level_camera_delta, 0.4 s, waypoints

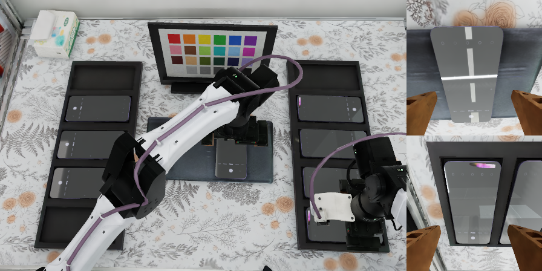R 296 797 171, 0 100 -1, 4 1 100, 88. L 58 822 364, 3 100 2, 100 -3 -5, 97. Camera 863, -2 91 42, 100 2 0

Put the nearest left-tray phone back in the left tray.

R500500500500500500501 L496507499500500503501
